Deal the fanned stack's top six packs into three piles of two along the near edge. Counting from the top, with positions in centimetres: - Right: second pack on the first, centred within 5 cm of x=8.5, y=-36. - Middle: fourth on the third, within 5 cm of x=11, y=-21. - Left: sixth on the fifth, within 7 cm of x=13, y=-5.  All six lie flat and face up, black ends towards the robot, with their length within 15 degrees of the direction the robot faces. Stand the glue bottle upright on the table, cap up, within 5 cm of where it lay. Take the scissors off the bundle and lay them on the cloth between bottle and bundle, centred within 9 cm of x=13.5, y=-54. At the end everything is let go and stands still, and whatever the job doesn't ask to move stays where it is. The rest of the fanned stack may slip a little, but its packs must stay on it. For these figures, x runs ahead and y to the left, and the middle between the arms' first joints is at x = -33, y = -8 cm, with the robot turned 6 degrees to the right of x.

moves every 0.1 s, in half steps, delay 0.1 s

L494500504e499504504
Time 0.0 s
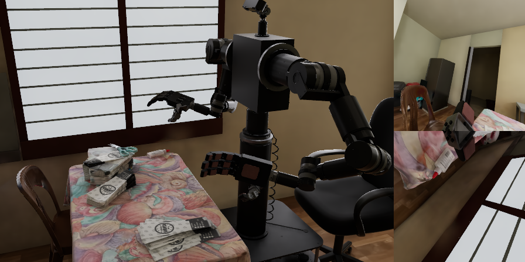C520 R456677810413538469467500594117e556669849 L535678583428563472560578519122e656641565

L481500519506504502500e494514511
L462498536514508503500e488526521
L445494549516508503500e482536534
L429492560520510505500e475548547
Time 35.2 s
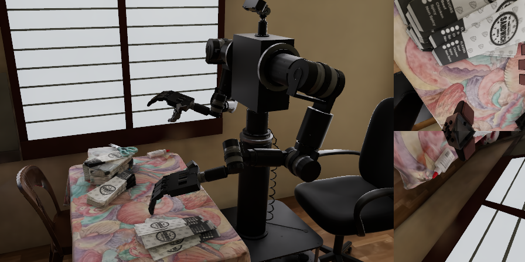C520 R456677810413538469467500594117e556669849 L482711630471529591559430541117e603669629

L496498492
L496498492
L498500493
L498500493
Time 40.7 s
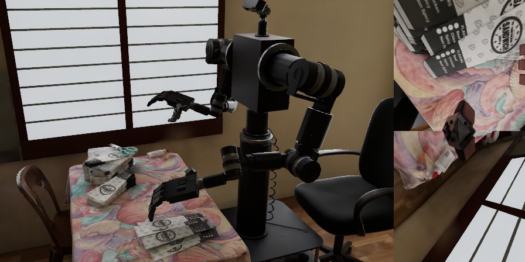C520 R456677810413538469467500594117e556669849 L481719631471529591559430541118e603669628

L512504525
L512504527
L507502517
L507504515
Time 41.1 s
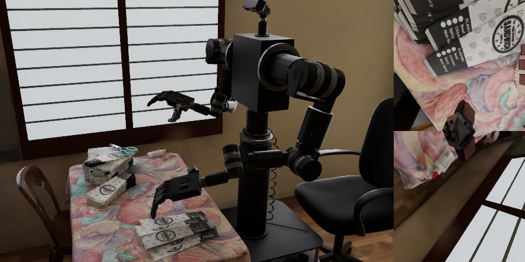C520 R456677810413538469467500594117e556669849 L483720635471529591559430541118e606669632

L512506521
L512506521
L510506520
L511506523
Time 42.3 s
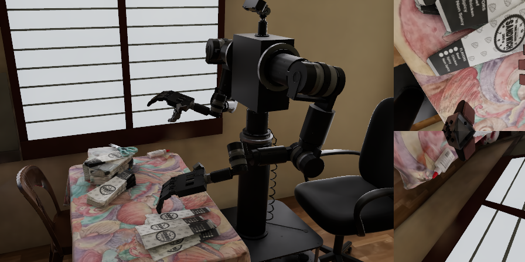C520 R456677810413538469467500594117e556669849 L490722649471529591559430541118e613668642

L510502520
L511502523
L512502525
L512500525
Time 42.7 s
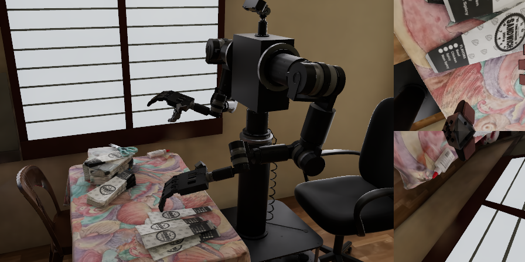C520 R456677810413538469467500594117e556669849 L492722653471529591559430541118e615667645

L512500525
L512502525
L512502525
L512500525
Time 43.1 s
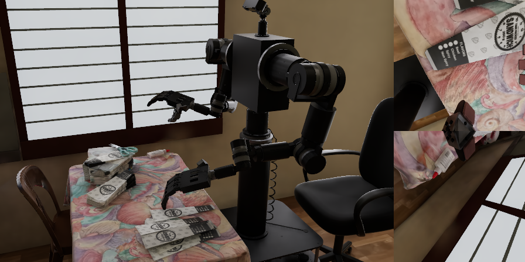C520 R456677810413538469467500594117e556669849 L495723659471529591559430541118e618665650

L512500525
L512502525
L512502525
L514502528
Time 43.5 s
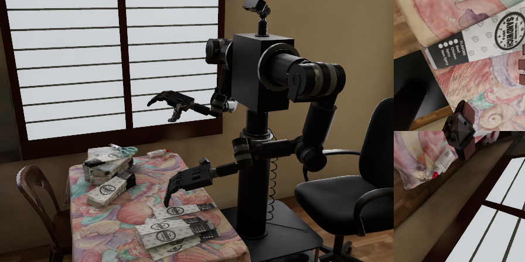C520 R456677810413538469467500594117e556669849 L497723664471529591559430541118e620664653

L514502528
L512500525
L506488513
L501476503e504498508
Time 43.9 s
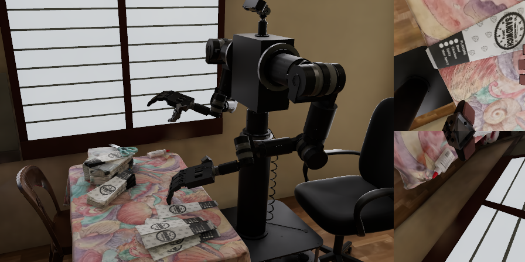C520 R456677810413538469467500594117e556669849 L499722669471529591559430541118e622662657

L500472500e502498507
L500474500
L494478492500500500488
L491484482500500500488
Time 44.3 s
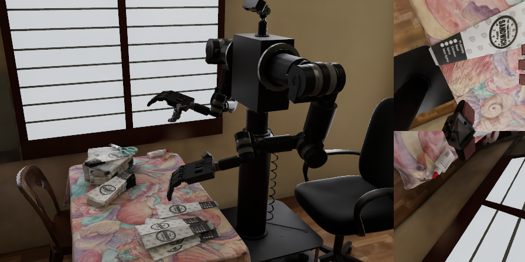C520 R456677810413538469467500594117e556669849 L499717668471529591559430541105e622662658

L490484480
L490484480
L492490487
L493496483
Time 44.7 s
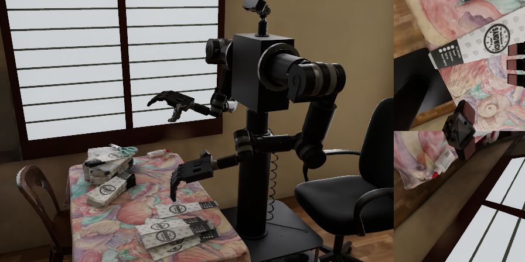C520 R456677810413538469467500594117e556669849 L497714665471529591559430541106e620663657

L491498476
L488498473
L488498473
L490498473
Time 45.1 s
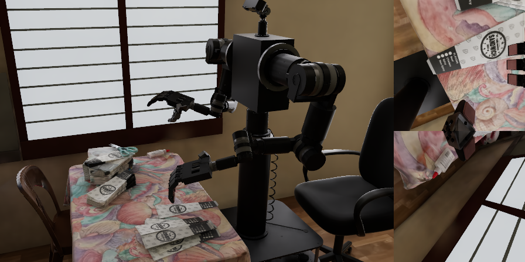C520 R456677810413538469467500594117e556669849 L495713660471529591559430541106e618664654

L490498473
L488498473
L491498478
L491498478498500499506
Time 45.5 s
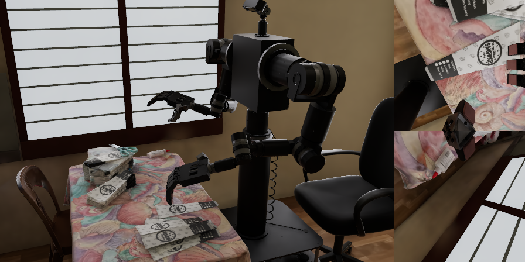C520 R456677810413538469467500594117e556669849 L493713654471529591559430541106e616665649

L490498475500500500506
L490496475e491510470
L490498473
L488500473
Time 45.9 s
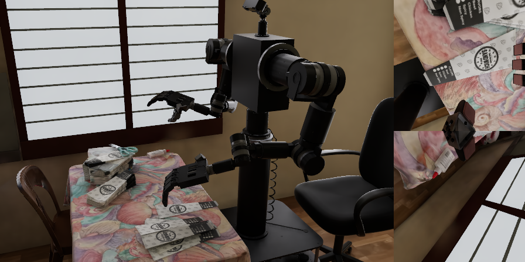C520 R456677810413538469467500594117e556669849 L491713649471529591559430541112e614667645

L488498473
L490496473
L493498478
L491498478
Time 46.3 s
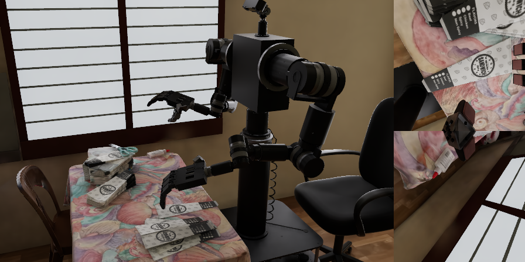C520 R456677810413538469467500594117e556669849 L489712644471529591559430541112e611668640

L490498475
L488498473
L488498473
L490498473
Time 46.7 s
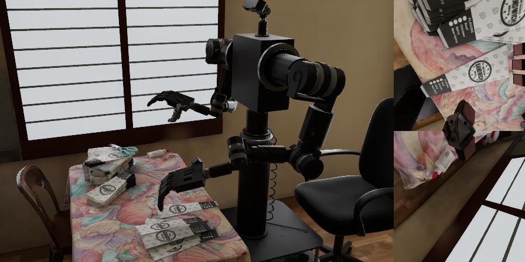C520 R456677810413538469467500594117e556669849 L487712639471529591559430541112e609668636

L490498473
L490498473
L491498478
L492498480498500499506
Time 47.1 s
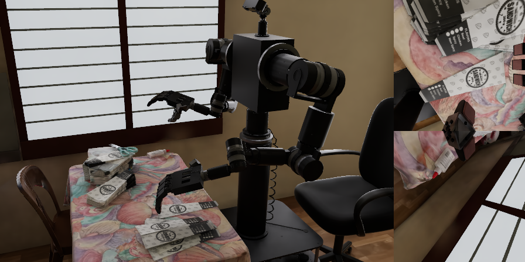C520 R456677810413538469467500594117e556669849 L485712634471529591559430541112e607669632

L491498482498500499506
L493498483
L494498485
L494500485
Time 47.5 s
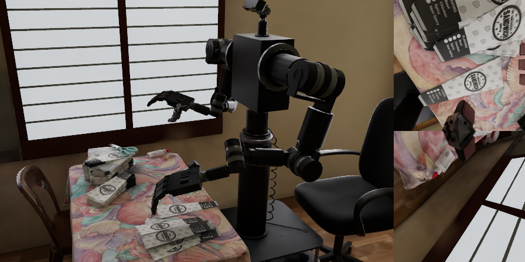C520 R456677810413538469467500594117e556669849 L484711630471529591559430541117e605669629

L494500485
L496498488
L495498490
L495498490
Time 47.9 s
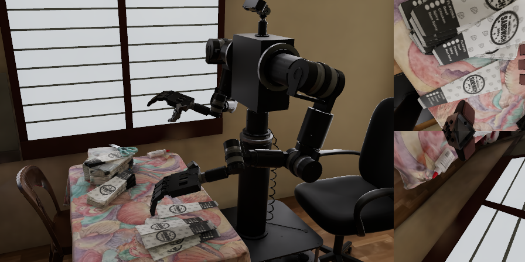C520 R456677810413538469467500594117e556669849 L483711628471529591559430541117e604669627

L497500490
L496500492
L496498492
L498498493
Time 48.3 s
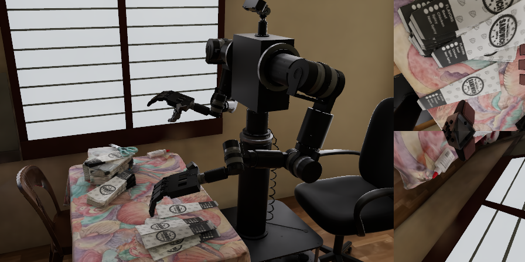C520 R456677810413538469467500594117e556669849 L482711626471529591559430541117e603669626

L498500495
L498500495
L498500495
L498500495
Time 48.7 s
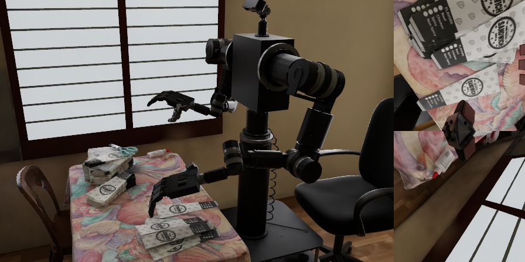C520 R456677810413538469467500594117e556669849 L482711625471529591559430541117e602669625

L498498495
L498498495
L498500495
L498500495
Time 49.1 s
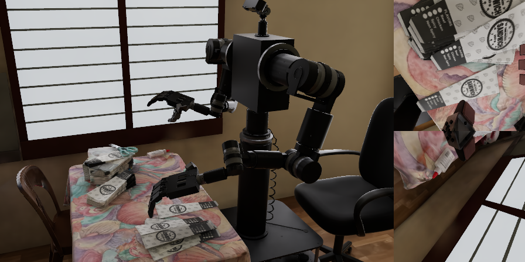C520 R456677810413538469467500594117e556669849 L481711624471529591559430541117e602669624

L498500495
L499500496
L499500496
L499498496
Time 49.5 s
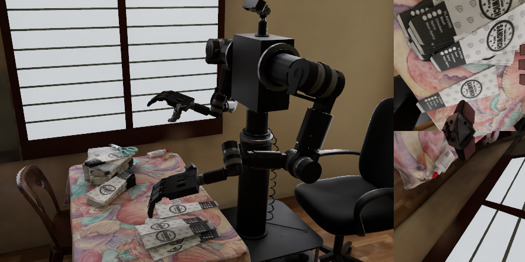C520 R456677810413538469467500594117e556669849 L481711623471529591559430541117e601669623

L499498497
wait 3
L494512500
L489522502
L488524504
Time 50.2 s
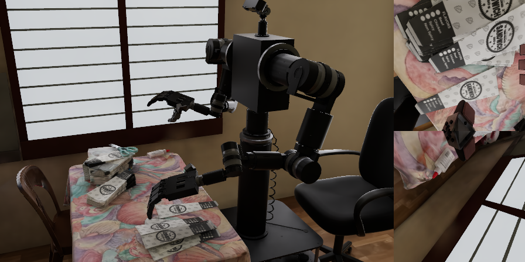C520 R456677810413538469467500594117e556669849 L480713623471530591559430541117e601669623

L493514502
L498514499
L500522500
L502518501
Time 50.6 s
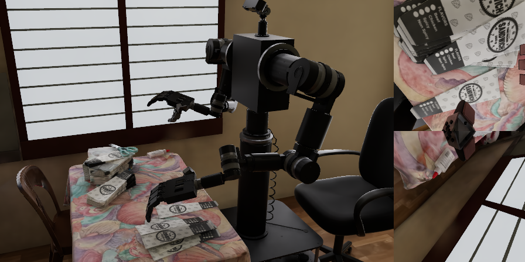C520 R456677810413538469467500594117e556669849 L479717623471529591559430541117e600669622

L500510500
L499504502
hold
L498502512
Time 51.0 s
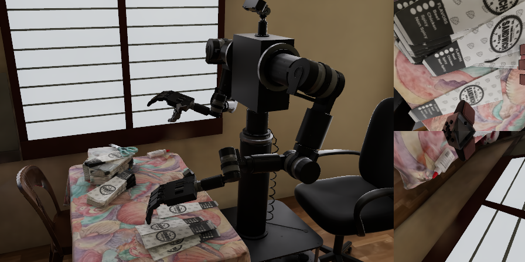C520 R456677810413538469467500594117e556669849 L479718623471529591559430541117e600669622

L495504521
L496502524
L497502520
L497502514
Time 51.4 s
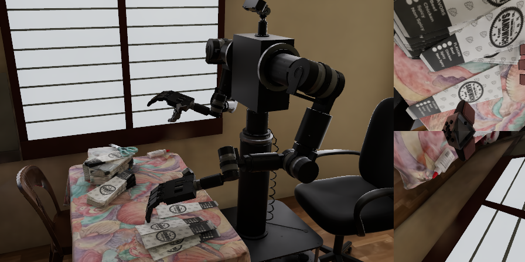C520 R456677810413538469467500594117e556669849 L478719627471529591559430541117e600669624

L498502512
L497502514
L497500516
L497500514
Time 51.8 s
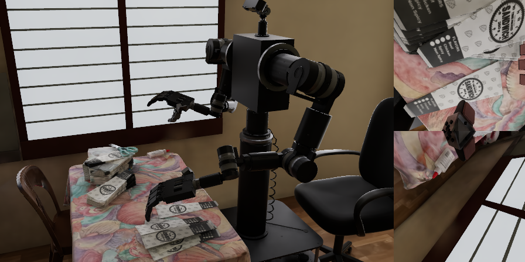C520 R456677810413538469467500594117e556669849 L477719630471529591559430541117e599669626

L498502512
L499502510
L499500510
L499500510
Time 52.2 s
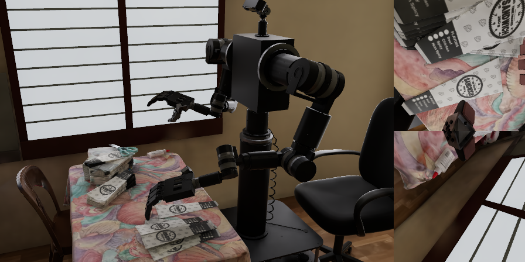C520 R456677810413538469467500594117e556669849 L477719633471529591559430541117e599668628

L499502508
L499502508
L499500508
L500500506
